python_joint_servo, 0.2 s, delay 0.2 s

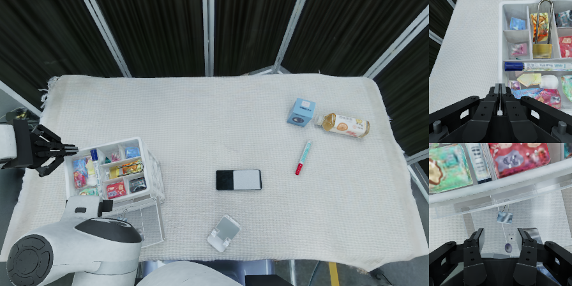R joints 18 11 44 -131 -24 146 37, 266 246 164, 16 9 -98, -2 -100 -10, 46. L joints -43 -36 64 -147 2 140 54, 457 335 263, 31 -43 -85, -95 -21 -24, 1. Camera 243 -39 851, 36 -1 -93, -2 -100 1
right.servo_j([0.319, 0.200, 0.770, -2.288, -0.426, 2.551, 0.654])
right.gripper.move(0.046)
left.servo_j([-0.752, -0.629, 1.116, -2.570, 0.041, 2.440, 0.938])
left.gripper.move(0.001)

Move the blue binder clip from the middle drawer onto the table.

right.servo_j([0.318, 0.200, 0.768, -2.295, -0.427, 2.553, 0.652])
left.servo_j([-0.751, -0.633, 1.125, -2.579, 0.038, 2.443, 0.943])
left.gripper.move(0.000)
